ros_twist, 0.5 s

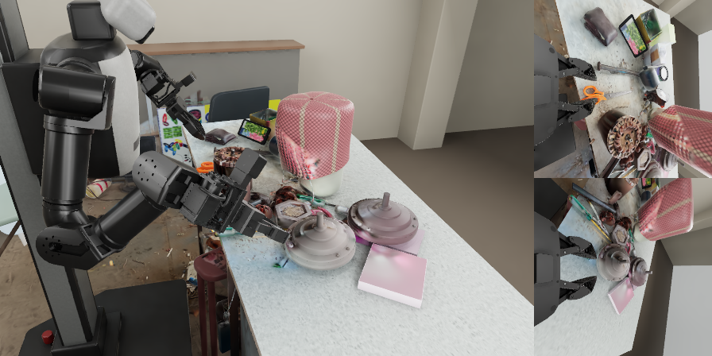R 408 -362 159, 70 33 -64, 43 -90 0, 42. L 290 316 129, 62 -10 -78, -15 -99 1, 42. Camera 197 -1088 720, 21 85 -49, 97 -23 2

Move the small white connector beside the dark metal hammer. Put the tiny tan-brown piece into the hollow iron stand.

right_twist: {linear: {x: 0.021, y: 0.058, z: -0.002}, angular: {x: -0.03, y: 0.05, z: 0.05}}
right_gripper: {position: 0.048}
left_twist: {linear: {x: 0.012, y: -0.011, z: -0.022}, angular: {x: 0.03, y: 0.18, z: 0.06}}
left_gripper: {position: 0.049}
